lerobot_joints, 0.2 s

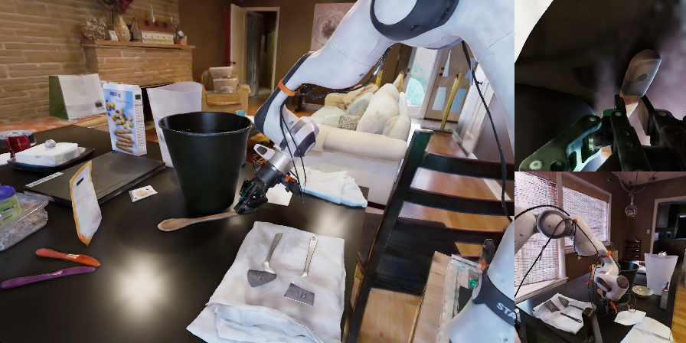R joints -23 40 6 -110 64 138 -133, 627 -69 19, 32 59 -74, -87 48 0, 19. Camera 157 500 479, 53 -74 -41, -80 -60 4
{"j1.pos": -22.8, "j2.pos": 40.0, "j3.pos": 6.0, "j4.pos": -109.7, "j5.pos": 64.2, "j6.pos": 137.5, "j7.pos": -132.7, "grip.pos": 22}

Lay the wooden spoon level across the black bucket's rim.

{"j1.pos": -23.6, "j2.pos": 34.7, "j3.pos": 5.4, "j4.pos": -113.7, "j5.pos": 63.1, "j6.pos": 135.9, "j7.pos": -131.8, "grip.pos": 0}
